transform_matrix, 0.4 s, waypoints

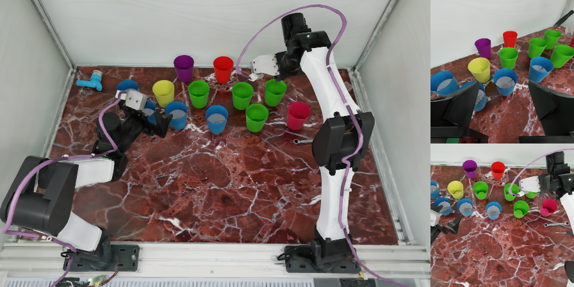R 530 -255 222, 51 -2 -86, -84 -21 -49, 5. L 402 170 174, 87 -49 -4, -49 -87 1, 90. Camera -170 -6 923, 52 0 -86, 1 -100 1
right matrix: 0.174 -0.843 0.508 0.530 -0.977 -0.211 -0.016 -0.255 0.121 -0.494 -0.861 0.222; gripper: 0.005
left matrix: 0.035 -0.491 0.871 0.402 -0.010 -0.871 -0.491 0.170 0.999 0.008 -0.036 0.174; gripper: 0.090

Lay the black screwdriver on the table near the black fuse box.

right matrix: 0.123 -0.836 0.535 0.534 -0.991 -0.134 0.019 -0.262 0.056 -0.533 -0.844 0.221; gripper: 0.000
left matrix: 0.034 -0.491 0.870 0.402 -0.010 -0.871 -0.491 0.170 0.999 0.008 -0.035 0.174
